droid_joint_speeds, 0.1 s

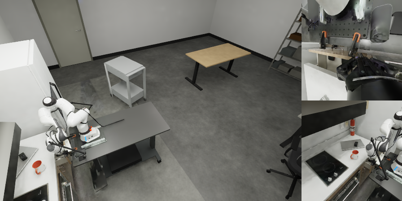R joints -57 68 77 -155 -80 94 89, 227 127 -1, -16 -37 -91, -11 93 -36, 0. Camera -183 1389 1584, -33 -68 -65, -90 44 0

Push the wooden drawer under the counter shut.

[0.13, 0.05, -0.32, 0.05, -0.37, 0.14, 0.13, 1.00]
